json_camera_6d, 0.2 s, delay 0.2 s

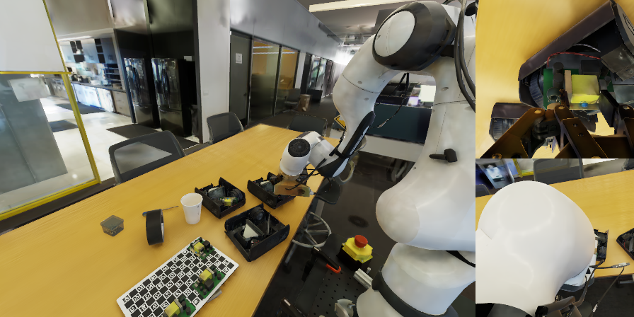R 215 134 920, 4 50 86, -99 -8 10, 35. Camera 603, 4 -91 -42
{"arm": {"position": [0.215, 0.134, 0.920], "rotation": [-0.117, 0.862, -0.493, -0.992, -0.080, 0.097], "gripper": 0.035}}

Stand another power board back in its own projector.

{"arm": {"position": [0.215, 0.148, 0.928], "rotation": [-0.119, 0.860, -0.497, -0.992, -0.081, 0.098], "gripper": 0.000}}
